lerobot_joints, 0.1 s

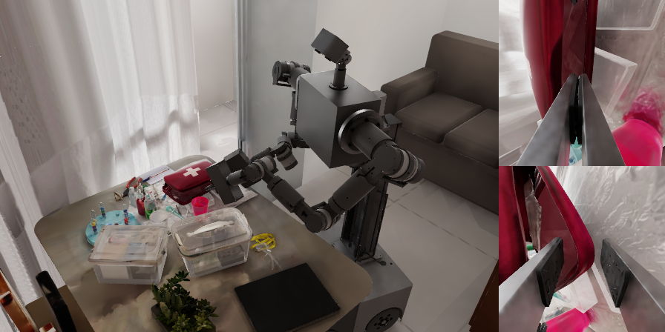R joints 106 -112 26 80 -50 -100 -12, 406 -177 42, 74 -33 -59, -53 25 -81, 32. L joints -121 -104 150 -82 -20 57 87, 478 -88 90, 34 -70 -62, -28 56 -78, 0. Camera 795 1238 1120, -28 -77 -56, -94 34 0
{"right_j1.pos": 105.8, "right_j2.pos": -111.7, "right_j3.pos": 26.3, "right_j4.pos": 80.0, "right_j5.pos": -50.2, "right_j6.pos": -100.2, "right_j7.pos": -12.1, "right_grip.pos": 38, "left_j1.pos": -121.1, "left_j2.pos": -103.6, "left_j3.pos": 150.3, "left_j4.pos": -82.1, "left_j5.pos": -19.6, "left_j6.pos": 57.0, "left_j7.pos": 87.1, "left_grip.pos": 0}

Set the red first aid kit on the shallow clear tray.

{"right_j1.pos": 106.1, "right_j2.pos": -111.9, "right_j3.pos": 26.7, "right_j4.pos": 80.6, "right_j5.pos": -48.6, "right_j6.pos": -100.8, "right_j7.pos": -12.8, "right_grip.pos": 39, "left_j1.pos": -120.9, "left_j2.pos": -103.9, "left_j3.pos": 150.4, "left_j4.pos": -81.2, "left_j5.pos": -19.5, "left_j6.pos": 56.3, "left_j7.pos": 87.3, "left_grip.pos": 0}
